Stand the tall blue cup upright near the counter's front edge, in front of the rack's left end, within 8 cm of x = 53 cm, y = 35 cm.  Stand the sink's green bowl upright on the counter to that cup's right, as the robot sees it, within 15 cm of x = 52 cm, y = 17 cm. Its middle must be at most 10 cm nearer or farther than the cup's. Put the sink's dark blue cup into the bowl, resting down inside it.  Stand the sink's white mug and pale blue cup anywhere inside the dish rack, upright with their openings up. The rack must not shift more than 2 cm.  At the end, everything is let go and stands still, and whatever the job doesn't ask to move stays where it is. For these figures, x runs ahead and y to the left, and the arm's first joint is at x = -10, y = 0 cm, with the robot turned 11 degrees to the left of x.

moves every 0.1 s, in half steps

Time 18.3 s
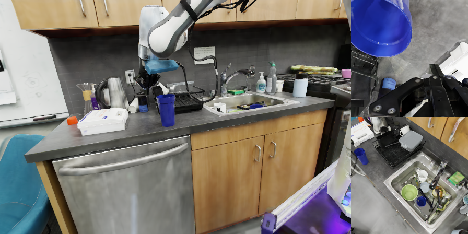C517 R464526449477591535423505436007e576435367

R593468466497498500540
R600502465496498498530
R576516470494496499521
R547516475497496503511
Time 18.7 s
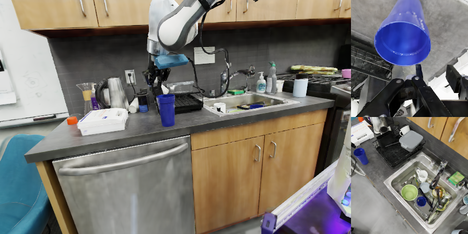C517 R475524447480591535422507437041e582431362

R523508481497494505500
R513502484497494505500
R510500487498494504500
R510498490499494506500
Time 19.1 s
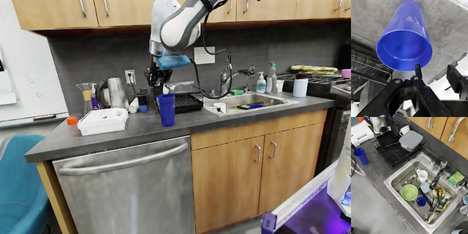C517 R476525446479592534423506436041e584430361

R508498491498496504500
R507498492
R502498493
R499498496
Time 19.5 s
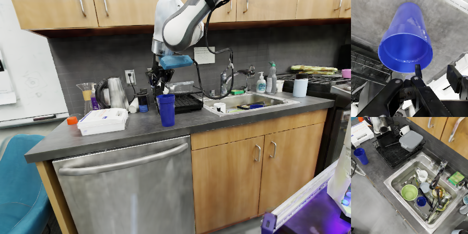C517 R478525445477591533424504435041e585429360

R496500498
R496502501
R497502503
R497502503
R497502503
R497502503
R497502503
R497502503
R497502503
R497502503
R497502503
R497502503
R497502503
R497500503
